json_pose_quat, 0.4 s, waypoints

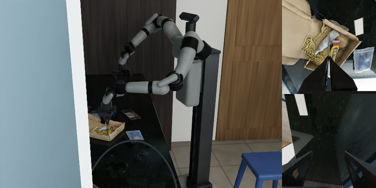R 291 -381 128, -3 0 -100, 100 0 -3, 90. L 532 95 63, -5 -13 -99, -95 32 1, 4. Camera 935 1691 827, -33 -88 -34, -94 35 0
{"right": {"position": [0.291, -0.381, 0.128], "rotation": [0.010, -0.708, -0.706, 0.009], "gripper": 0.090}, "left": {"position": [0.532, 0.095, 0.063], "rotation": [0.057, 0.581, -0.811, 0.038], "gripper": 0.004}}

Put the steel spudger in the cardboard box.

{"right": {"rotation": [0.010, -0.708, -0.706, 0.010], "gripper": 0.089}, "left": {"position": [0.533, 0.094, 0.042], "rotation": [0.060, 0.563, -0.824, 0.037], "gripper": 0.000}}
